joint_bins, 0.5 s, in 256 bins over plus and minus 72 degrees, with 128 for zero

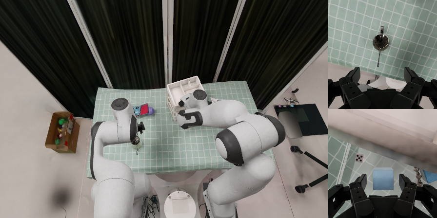R joints 17 5 1 -148 7 160 -68, 455 -99 103, 11 8 -99, 58 -81 0, 60. L joints 8 -50 -12 -165 -10 115 -58, 283 230 255, 0 0 -100, 31 -95 0, 80. Camera -114 50 1233, 49 1 -87, -2 -100 -2

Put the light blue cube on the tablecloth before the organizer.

128 128 128 128 128 128 128 180 128 128 128 128 128 128 128 239
